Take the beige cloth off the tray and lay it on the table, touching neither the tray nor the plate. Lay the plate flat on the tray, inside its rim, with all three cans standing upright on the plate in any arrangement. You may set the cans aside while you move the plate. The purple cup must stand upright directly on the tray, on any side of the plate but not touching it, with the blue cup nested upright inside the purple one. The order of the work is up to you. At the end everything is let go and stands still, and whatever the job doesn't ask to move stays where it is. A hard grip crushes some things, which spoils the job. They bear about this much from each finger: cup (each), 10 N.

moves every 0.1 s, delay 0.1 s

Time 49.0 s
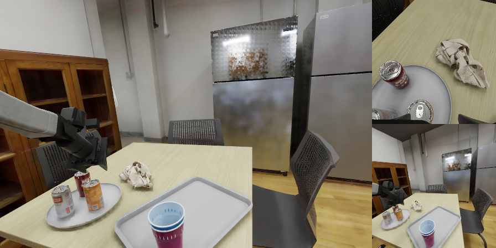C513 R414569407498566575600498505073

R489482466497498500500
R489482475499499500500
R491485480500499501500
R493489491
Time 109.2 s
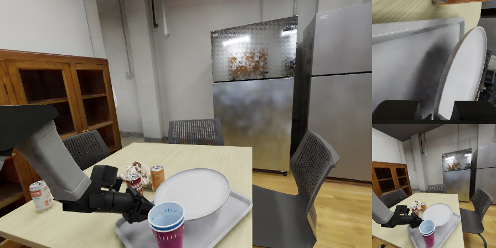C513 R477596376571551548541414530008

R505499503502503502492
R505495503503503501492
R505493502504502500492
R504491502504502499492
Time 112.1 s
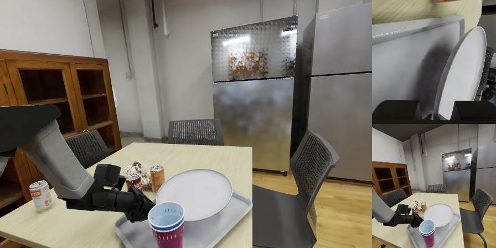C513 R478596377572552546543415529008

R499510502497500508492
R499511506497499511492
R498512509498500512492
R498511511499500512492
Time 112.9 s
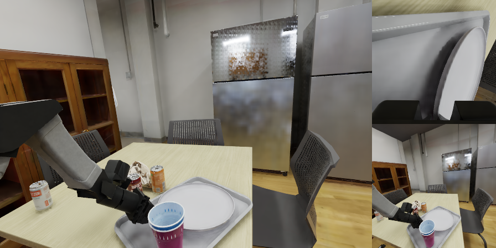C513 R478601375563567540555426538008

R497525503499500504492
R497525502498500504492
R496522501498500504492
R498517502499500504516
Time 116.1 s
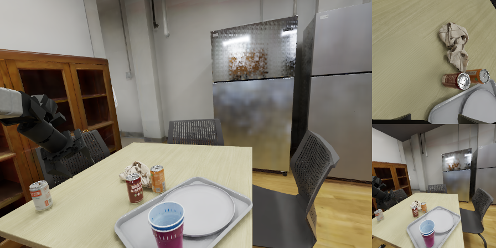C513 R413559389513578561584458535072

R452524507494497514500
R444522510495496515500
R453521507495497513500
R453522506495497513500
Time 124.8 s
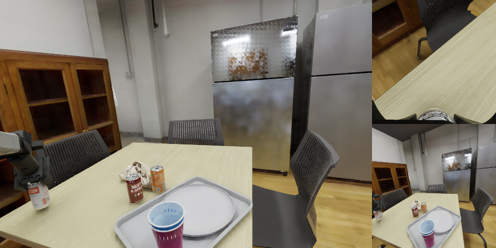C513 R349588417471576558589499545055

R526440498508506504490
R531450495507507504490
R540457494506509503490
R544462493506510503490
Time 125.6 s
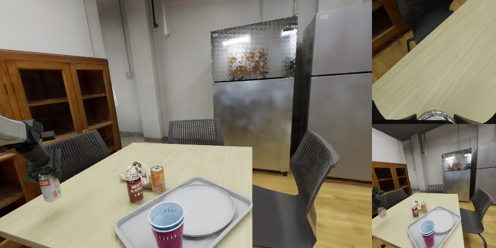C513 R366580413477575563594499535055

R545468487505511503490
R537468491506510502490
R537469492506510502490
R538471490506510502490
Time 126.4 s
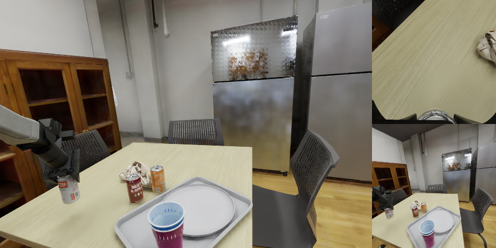C513 R389579407488575565598499520055

R543475486506510502490
R534475490506509502490
R535476490506509502490
R536477489506509501490
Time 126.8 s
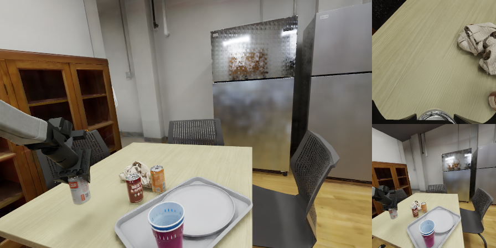C513 R401579404493574567599498511055

R542478487505510501490
R534478490505508501490
R535478492506508501490
R536478491506508501490
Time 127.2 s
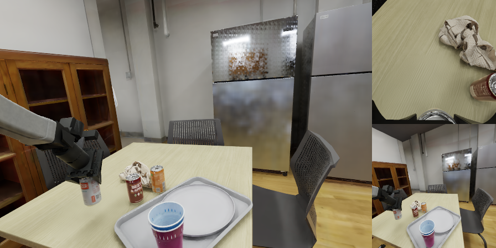C513 R413579402500574567600498502055

R541479490506509501490
R533479492506507501490
R533479493506507500490
R534480493505507500490
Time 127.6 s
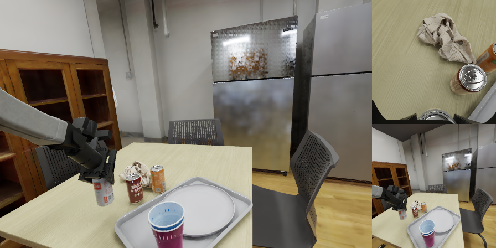C513 R425580400507574567600498492055

R539480493505507500490
R532480494505506500490
R533481495505506500490
R533482497505505500490
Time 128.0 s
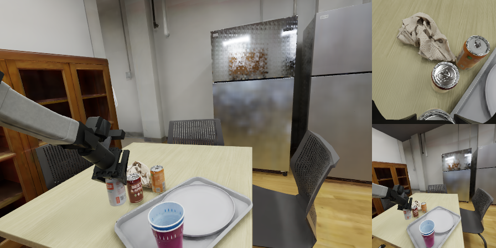C513 R437580399513574566599498483055

R538483499505506500490
R532483501505504499490
R533483505505505499490
R534485510505505499490
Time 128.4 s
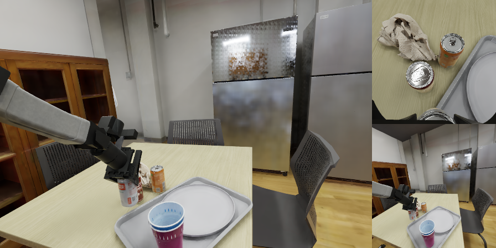C513 R449580397517574565597498476055

R540487512505506500490
R532489508504505500490
R533490509504505500490
R534489512504505500490
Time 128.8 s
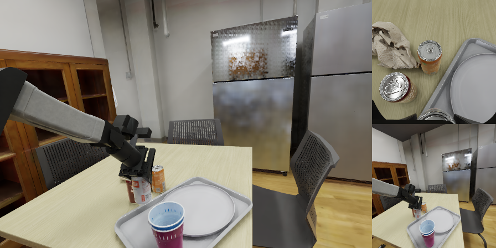C513 R460580399522573565595498469055

R539489515504506500490
R531488510503505499490
R532488510503506499490
R534488512503506499490
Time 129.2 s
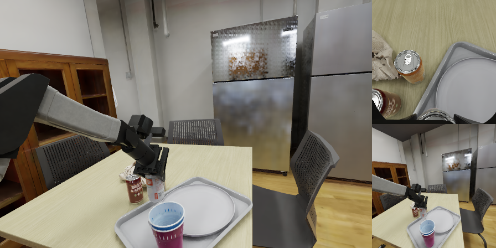C513 R471581402526573564593499463055

R542489515504508499490
R534489509503507499490
R535489508503507499490
R536488511503507499490
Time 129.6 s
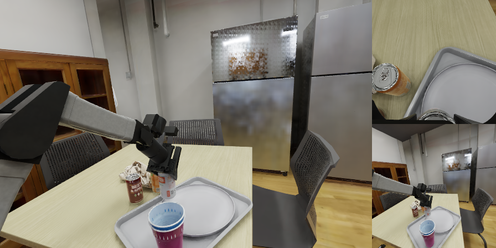C513 R482582405530572562590499457055

R541488515504509499490
R543492512504510499490
R539496509503510499490
R530496506502508499490
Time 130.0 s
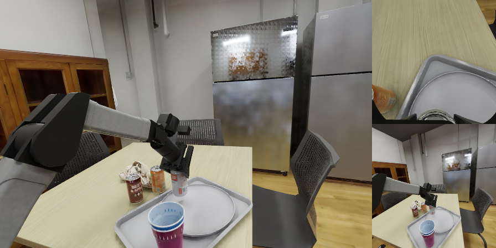C513 R494583410534572561588499452055

R518500504502506499490
R510500503503504499490
R507500503504503498490
R506500501503503499490
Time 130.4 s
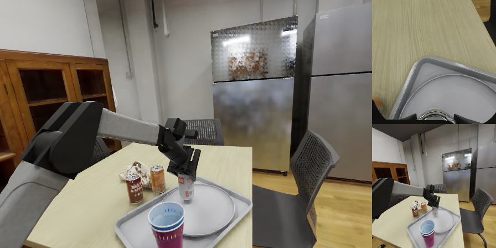C513 R499587411536572559586499449055

R504504497501503500490
R502508494500503501490
R502509494500503501490
R502509493499503501490
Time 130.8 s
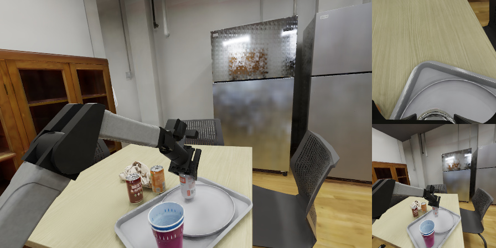C513 R500588413537570561586499449055

R502510493499503501490
R502509494
R502506493
R502503493
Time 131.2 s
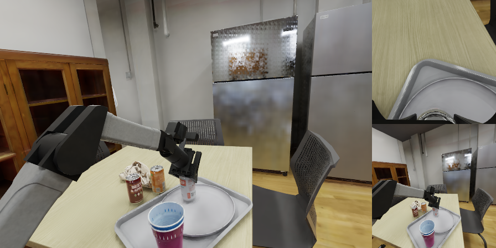C513 R500590413537570561586499449055

R502501493
R502500494
R502500494
R502499495
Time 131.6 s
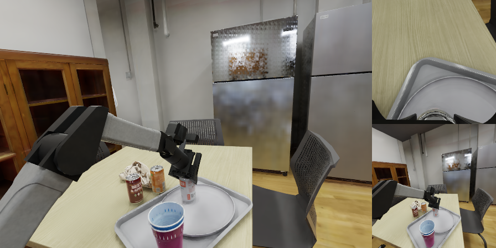C513 R499592412537571560586499448055

R503497496
R502497496
R502497496
R501497496
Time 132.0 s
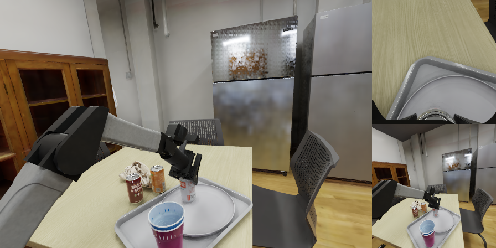C513 R500592412538570560585500447055

R501497496
R501497497
R501497498
R501497499
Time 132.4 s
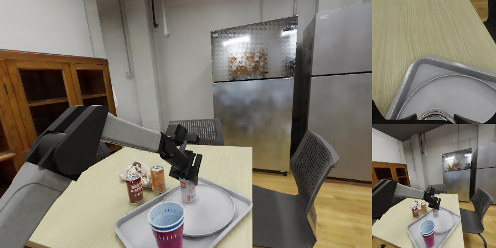C513 R500592411538570560585500447055

R501497499
R500497500
R500497500
R500497501
R500497501
R500497501
R500497501
R500497501
R500497502
R499497502
R500497502
R500497502501500500520
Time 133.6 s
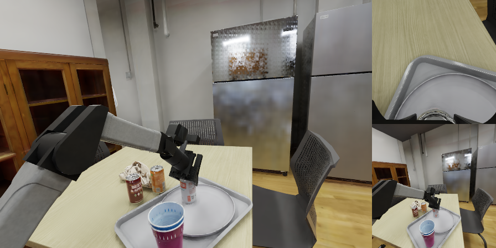C513 R500592411538571559584499446055

R500497502501499500520
R498492501501499500515
R497487500
R495472497
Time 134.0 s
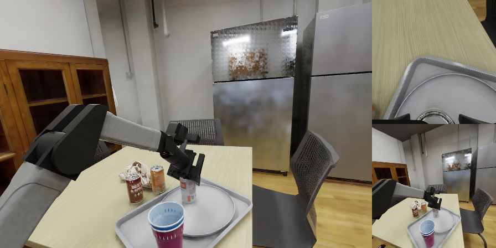C513 R500590410539571559584499446075

R494459495
R494446496
R495438499504499498500
R485446502505497497500
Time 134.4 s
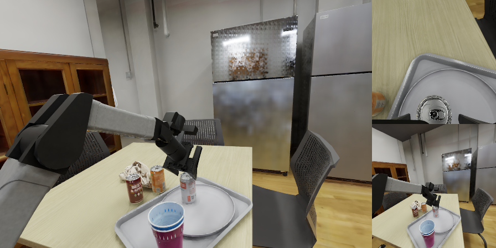C513 R497580405537574556584499446074

R474457503505495498500
R472475501502495499500
R460496500499492501500
R453512500497490502500
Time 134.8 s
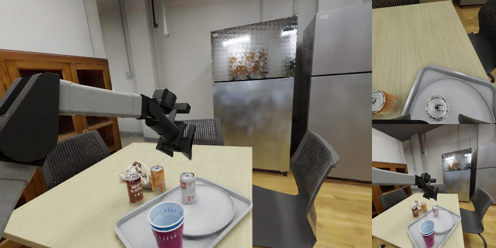C513 R493562404539568562585499448074

R449517499497489502500
R449512500498488501500
R449507500499488501500
R449504501500488501500
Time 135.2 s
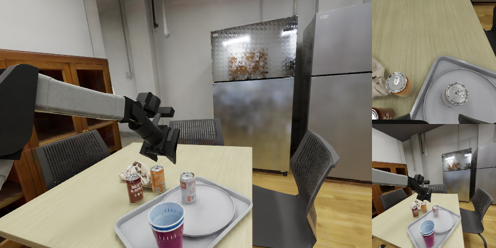C513 R479564403532570563590499456074

R449505501500488501500
R448508501499488501500
R449510500499489501500
R448510500499489501500
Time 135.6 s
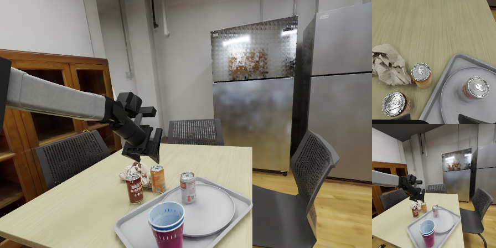C513 R464563402526570567594498465074

R449509499499489502500
R458508500499490502500
R465510504499492501500
R470513508499493501500
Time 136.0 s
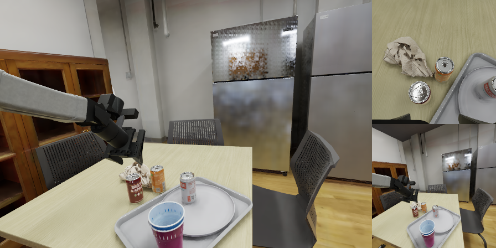C513 R450563402519570569597498475074

R476515507499495501500
R484518509498497501500
R492522511497498502500
R495523514497499502500
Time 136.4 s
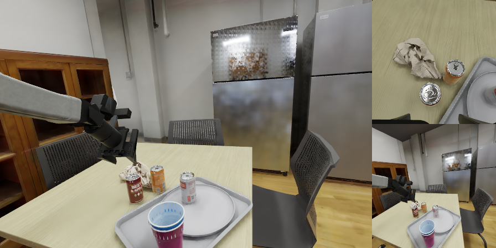C513 R445563404516569571598498479074

R495525516497499502500
R496525518497499502500
R496521516
R496519517
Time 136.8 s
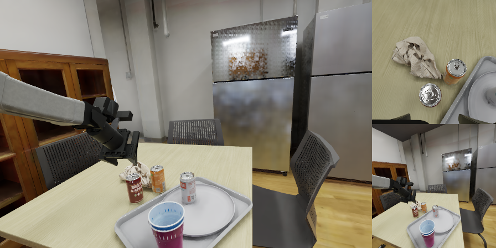C513 R445565405516570570598498479074

R496519517
R496521518
R495521516
R495520513
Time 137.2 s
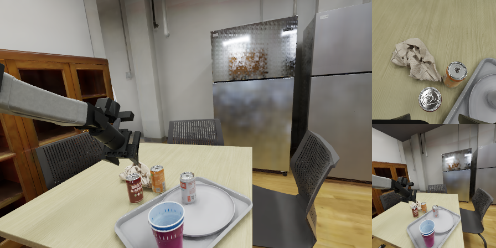C513 R445566407516569570598498479074

R494517512
R494517511
R494517511
R494518510
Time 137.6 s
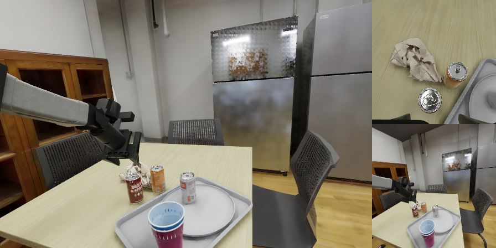C513 R445566408516569570598498479074

R494517507
R495512504
R497504503
R499499503
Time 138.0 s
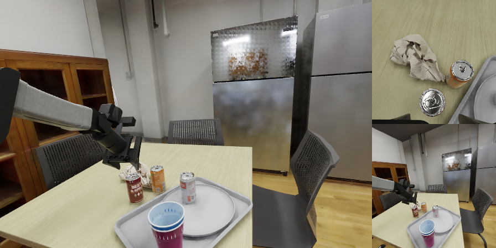C513 R444571410515571569598499480074

R499498502
hold
hold
hold
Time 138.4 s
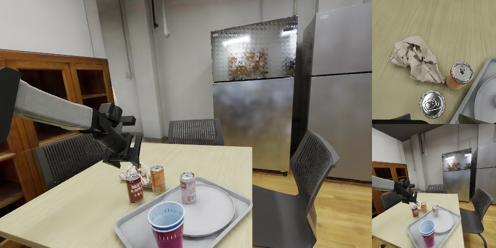C513 R444571411515570569598499480074

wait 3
R500506501
R500511503
R500525508
R500536511
R500534507
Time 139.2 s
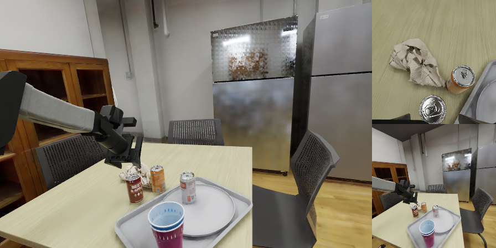C513 R445573414515569571598499480074

R500533504
R501526506
R501524506
R500522503
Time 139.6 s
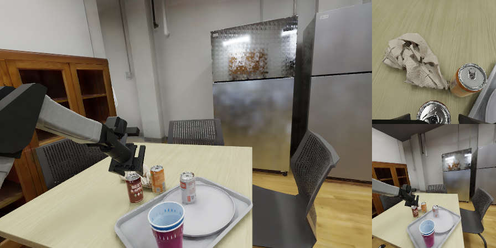C513 R445583417515570570598499480074

R500518503
R500513504
R501511504
R501510504
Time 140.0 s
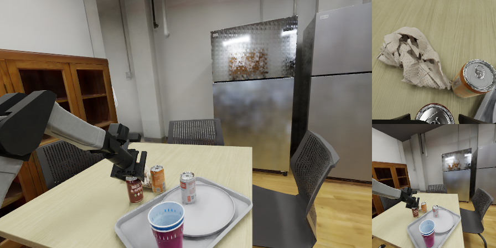C513 R445589418515571569598499480074

R501508505
R501504504
R501503504
R501504505
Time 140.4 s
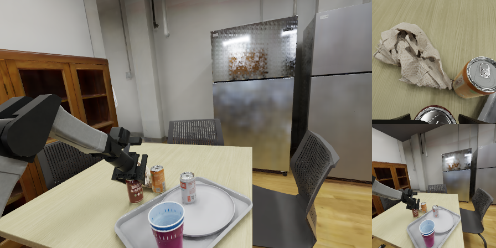C513 R445592419514571569598499480074

R501504504
R501503502
hold
hold
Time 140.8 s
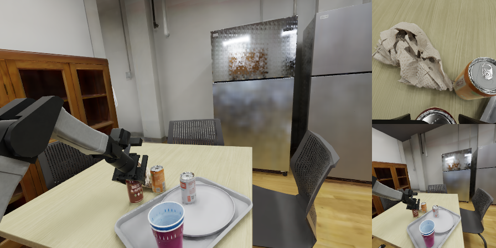C513 R445593420514571569598499480074

hold
hold
R501500501501500499471
R501500501501500499471
R500501499500500500485
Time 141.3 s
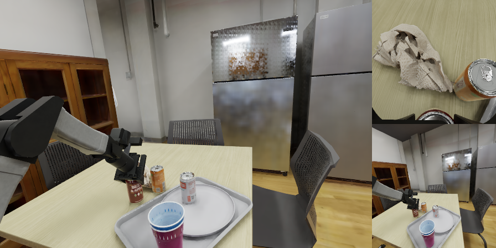C513 R445593420515570570598499480057

R500502498499500500491
R500501499500500500491
R500501499500500500491
R500495498
R500489498
R500471498
R500452498
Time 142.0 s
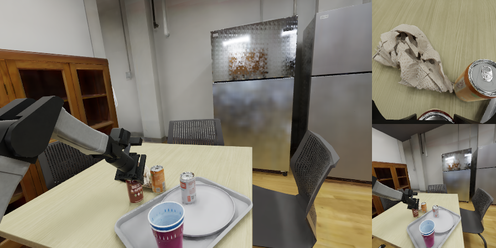C513 R445593420514571569598499480055

R502438499
R505423503507500499490
R506424510511500498490
R505429515514500497490
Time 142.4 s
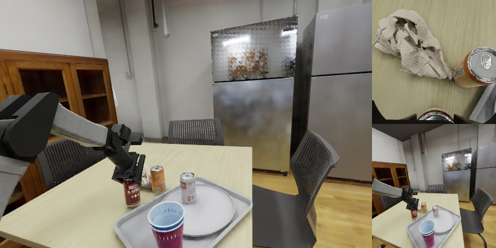C513 R444590415513579560598499480055

R513437502513500497490
R522444486510500498490
R525447478508500498490
R533452472507500498490
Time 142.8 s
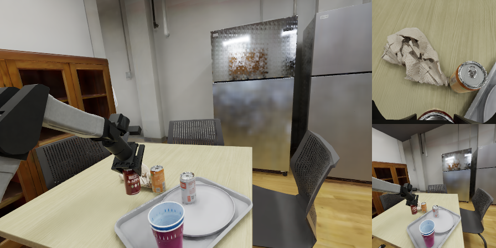C513 R446580415513575565598500480054

R534460469506499497490
R533466466505498498490
R522471475505497498490
R523472479506497498490
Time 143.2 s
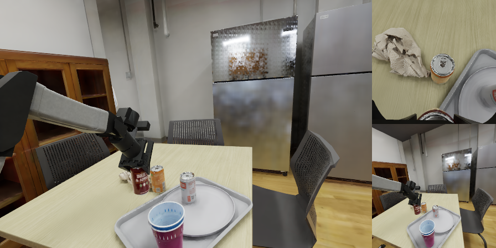C513 R457576406516574565597500477054

R527472480506496498490
R533472478506496498490
R528471483506497497490
R528473484506497497490
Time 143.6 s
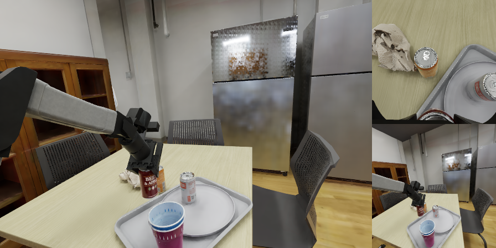C513 R467576400515574565597500477054

R529475484506497497490
R533477483506496497490
R526478486505497497490
R530480488504497497490
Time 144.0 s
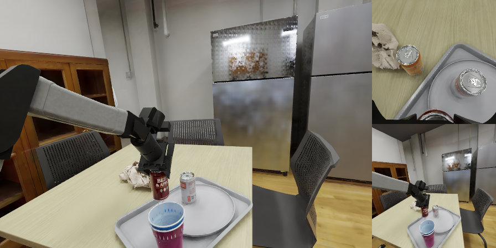C513 R477575395515574566597500477054

R532483491504497497490
R538483494505496497490
R533483499506497497490
R535489499504497497490
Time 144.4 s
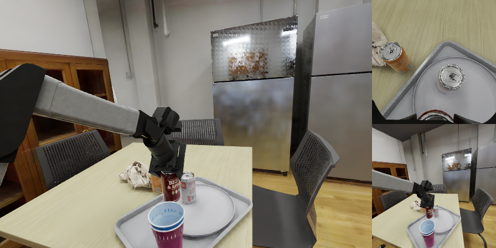C513 R487575391516573566597500477054

R535492501504497498490
R541493504504496497490
R532490501504497497490
R534490506504497497490
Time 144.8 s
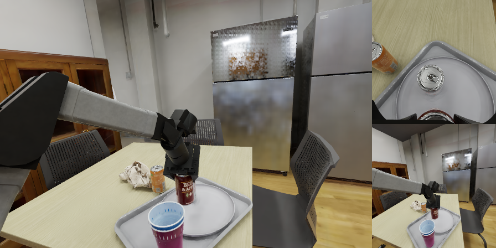C513 R498578390515573566597500477054

R535491513504497497490
R541493519505497497490
R540500516504498497490
R536502514504498497490
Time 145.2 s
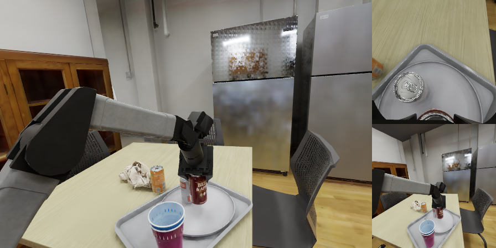C513 R509580393515573567598500478054

R530501513504498497490
R519501509504497497490
R512499506504498497490
R508498504504498497490
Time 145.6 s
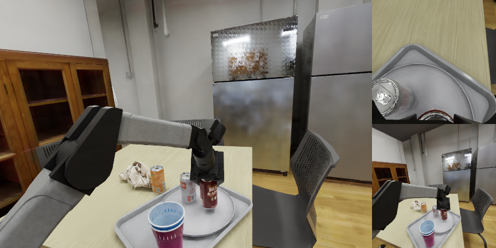C513 R516587396515573566598500478054

R507497503504498498490
R505500501503498498490
R504502499
R503504497
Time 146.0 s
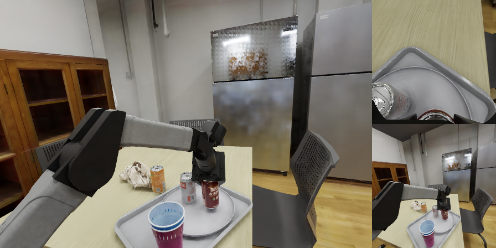C513 R517588398516571569598498479054

R501507496
R501509496
R501508495
R501504495
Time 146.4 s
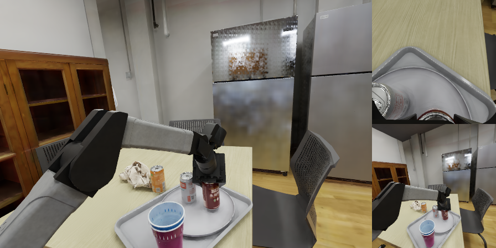C513 R518590398517570569598498479054

R501501496
R502498496
R502498496
R502498496
